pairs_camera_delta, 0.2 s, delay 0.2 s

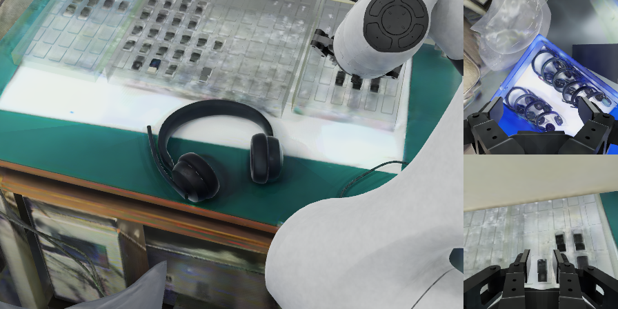R 173 -139 1187, -1 2 100, 93 37 0, 26. L -461 126 634, -1 64 77, 50 67 -55, 85. Camera 874, 0 -65 -76

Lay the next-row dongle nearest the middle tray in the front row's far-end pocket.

R: position x=-1 y=+2 z=+6 rotation rx=+0.0 ry=-0.4 rz=-0.4 grip=-11
